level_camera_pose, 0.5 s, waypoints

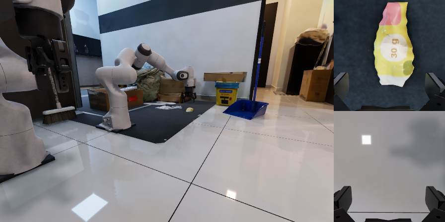R -271 31 353, 1 100 0, -87 0 49, 85. L 210 258 1412, 2 100 1, 91 -1 -41, 85. Camera 347, 0 24 97, 100 0 0
R432508338501600500413500549085 L552564603502600501591499459085

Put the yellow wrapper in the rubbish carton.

L557573604500600500591500459085
